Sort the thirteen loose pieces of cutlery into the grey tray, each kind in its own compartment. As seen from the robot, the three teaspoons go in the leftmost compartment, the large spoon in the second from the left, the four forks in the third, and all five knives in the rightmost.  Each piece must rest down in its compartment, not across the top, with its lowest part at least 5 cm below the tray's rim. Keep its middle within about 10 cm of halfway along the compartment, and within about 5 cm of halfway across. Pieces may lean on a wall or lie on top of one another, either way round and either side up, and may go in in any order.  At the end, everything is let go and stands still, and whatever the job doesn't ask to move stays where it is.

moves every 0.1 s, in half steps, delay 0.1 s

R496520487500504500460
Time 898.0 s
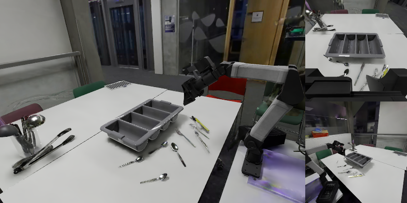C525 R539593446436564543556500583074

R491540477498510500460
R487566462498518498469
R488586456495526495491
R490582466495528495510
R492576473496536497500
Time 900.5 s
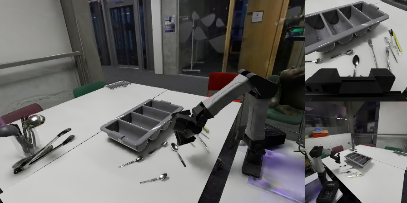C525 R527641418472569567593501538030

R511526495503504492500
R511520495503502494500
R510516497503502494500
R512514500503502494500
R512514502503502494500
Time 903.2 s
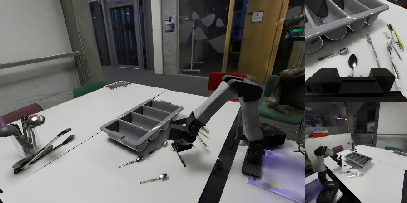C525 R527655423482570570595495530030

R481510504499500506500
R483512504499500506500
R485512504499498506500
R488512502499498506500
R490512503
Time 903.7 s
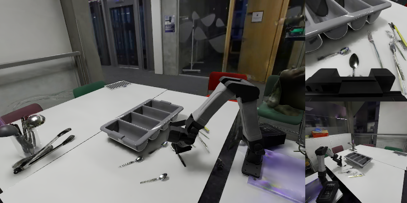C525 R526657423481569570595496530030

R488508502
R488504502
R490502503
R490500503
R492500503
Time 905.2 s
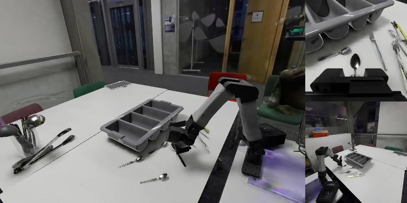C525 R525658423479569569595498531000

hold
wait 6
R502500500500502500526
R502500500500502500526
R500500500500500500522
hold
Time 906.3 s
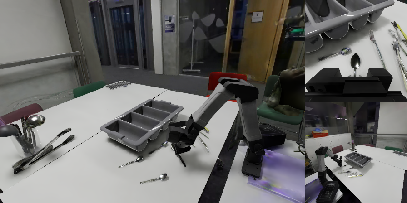C525 R525658423479569569595498531027

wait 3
R500502500
R500506498
R502508498
R500508498
R498508498
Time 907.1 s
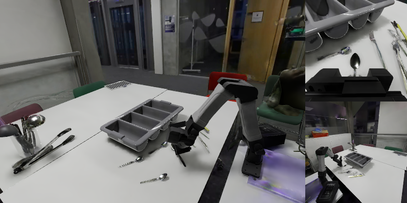C525 R526659423480570569595497531026

R496506497
R494502497
R494502497
R494502497
R494502497
R494502497
R496502499
R496502499
R496502499
R494502497
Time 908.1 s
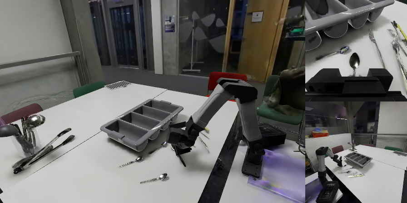C525 R526659423480569569595497531026

R494502497
R498500500500502502474
R500498502500502502474
R504496501500502502487
R504496501500500500494
R504496501500500500494
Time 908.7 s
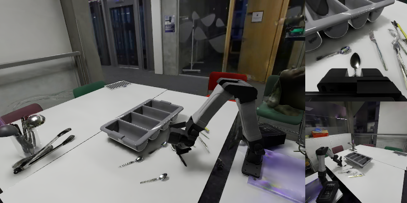C525 R525659423479569569595498531006

R504496501500500500494
R504496501
R504496501
R504498501
R504498501
R504496501
R504498501
R504498501
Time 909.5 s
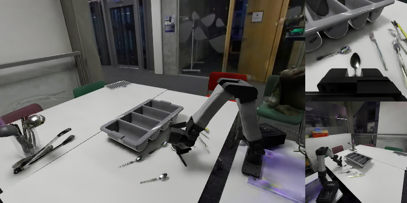C525 R525659423479569569595498531006

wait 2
R498470500500500502494
R494444499
R486402502499498506494
R473370505501494510494
R457352521501486510494
R455352536501478506494
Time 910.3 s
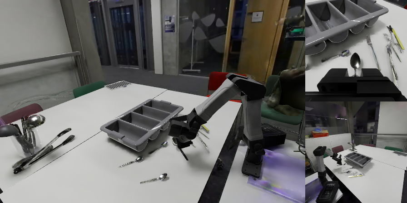C525 R525644424476569569595500532006

R446376561502472500494
R437396576504464497494
R434422574505462495494
R433438566504460497494
R428450557504460499494
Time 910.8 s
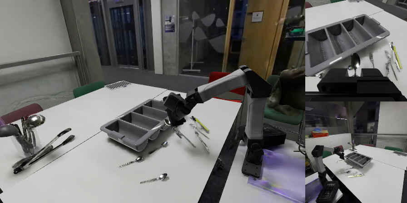C525 R516624439467568566590501545006

R439470536502468498494
R434470540504470501494
R427464547504468503494
R417456560503466504494
R433462550505474507494
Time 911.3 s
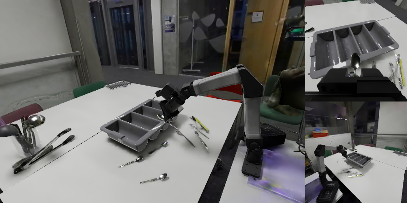C525 R507618449457569558580499560006

R431470545505474505494
R428480545504472503494
R412482555504470503494
R432486541504476503494
R438494542504478503494
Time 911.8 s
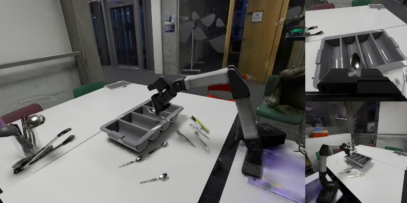C525 R496615459449568553572500569006

R430500539504476501494
R413502551504474503494
R432504539502480500494
R438506538502480500494
R435506538502482498494
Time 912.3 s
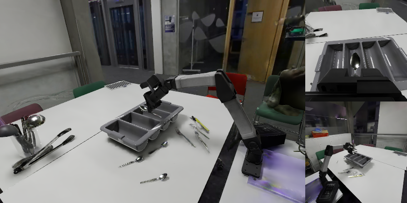C525 R486615466444567548565500576006

R417506548504480503494
R437512536502484500494
R447534531500488498494
R452548530499490494494
R454542528501492496494
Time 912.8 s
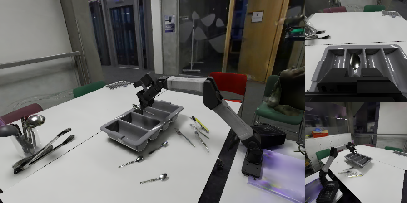C525 R473616474439565545559501580006

R470566516501494496494
R494590503499496492494
R496588503
R483562510505498507494
R465526518512498520494
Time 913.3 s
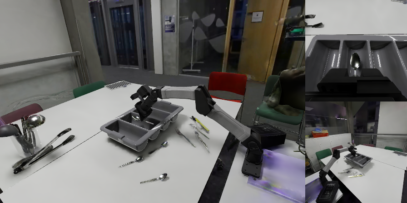C525 R474640474447576539558498582006

R459502521515498526494
R461498521515498526494
R461490523515498526494
R459478523515498524494
R461476523515498524494
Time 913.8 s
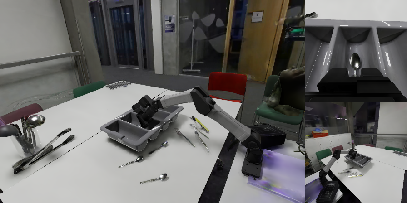C525 R473653474445574540558499582006

R463478521513498522494
R472490516512498518494
R474490515510498513494
R474482515510498513494
R474484515508498513494
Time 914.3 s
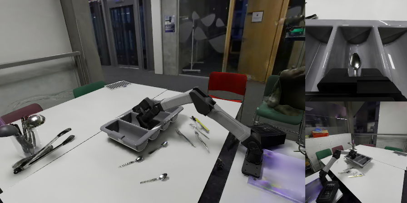C525 R472654475442571541558499582006

R478492513509498511494
R480500512507498509494
R483508510507498509494
R483506510505500509494
R483504510505500507494
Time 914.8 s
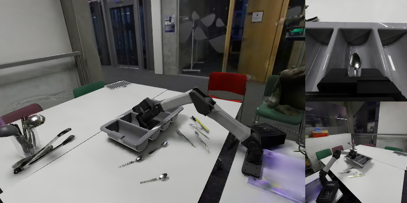C525 R471655475441569542558500582006

R483500510505500507494
R483500510505500507494
R483500510505498507494
R483500510505498507494
R485500508505498507494
R489502507
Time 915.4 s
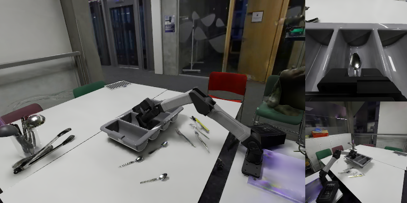C525 R470655476439567543557500582006

R493504505
R498506502
hold
hold
R500496500
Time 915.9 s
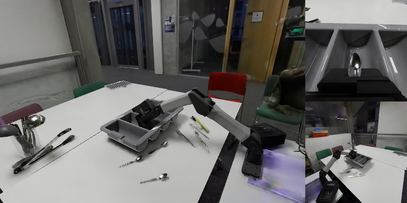C525 R469656476439566543557499582006

R500496500
R500496500
R500496500
R500496500
hold
R500496500
R500496500
R500496500
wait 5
R500494500500502500515
R500494500500502500515
R504468497500500502514
R509444493501500504500
R520406485
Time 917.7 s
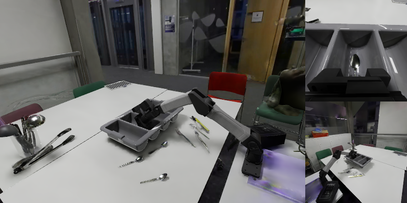C525 R469654476439566543557499582020

R531372476
R541352461
R549352448500498502500
R554396430499492496500
R551440416495488491500
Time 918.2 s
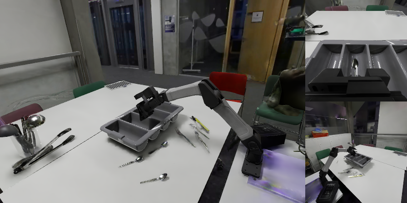C525 R475627473434560545557500582020

R547476401494484487500
R543504391494478485500
R541510388494474487500
R539504390497474492500
R526494423499480496500
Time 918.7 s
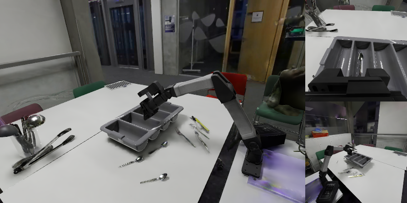C525 R482624455434566536547500588020

R520490424500480500500
R516488421502476502500
R527496405502472500500
R516496421502476500500
R512496421502476502500
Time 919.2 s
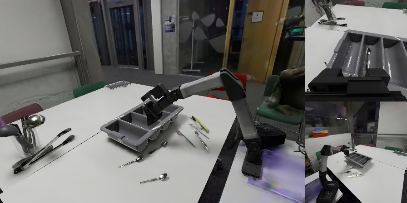C525 R487624440431567526535500594020

R514500423501474504500
R524508410502470502500
R518504426502476502500
R514506425502476502500
R514510423501474504500
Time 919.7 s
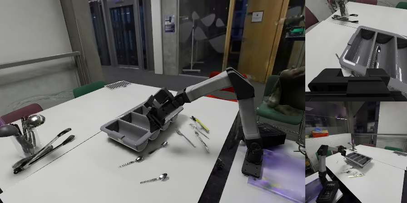C525 R490626428428567516522500598020

R524520412502470502500
R518516428500476502500
R516516427501476504500
R514518427501476506500
R521526416501472504500
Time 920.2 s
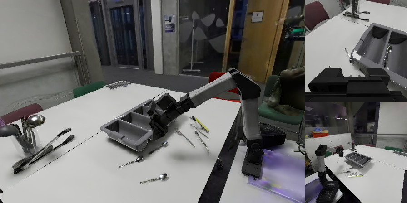C525 R494632413427568504506500600020

R515518431501478504500
R515520433501478504500
R515520431501480506500
R521526420501476506500
R517520434501480504500
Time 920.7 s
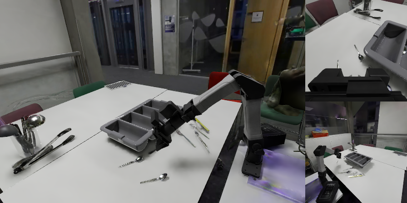C525 R497637401427568495494500600020

R514516441499484504500
R511512451501488506500
R513514449501490506500
R517518450501490504500
R513512463499492504500
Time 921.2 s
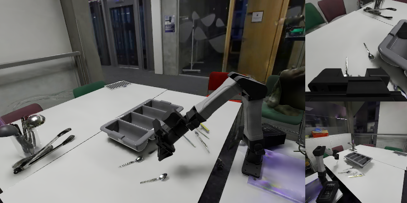C525 R499642390427567488484501599020

R510508473
R509506479
R511510475
R514510474
R513512476
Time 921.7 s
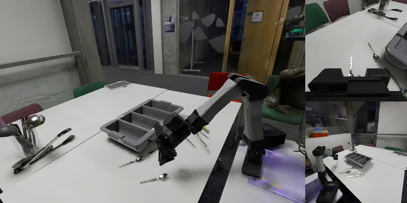C525 R500643386426566486481500598020

R515514480
R514512484500502498500
R513512490
R511510493
R511510495
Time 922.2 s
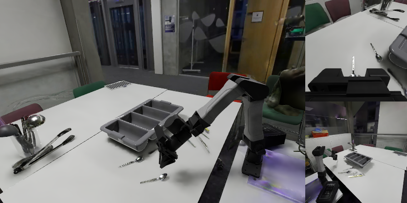C525 R500643384426566486481500598020

R511510495
R511510493
R511510495
R511508495
R504502499
hold
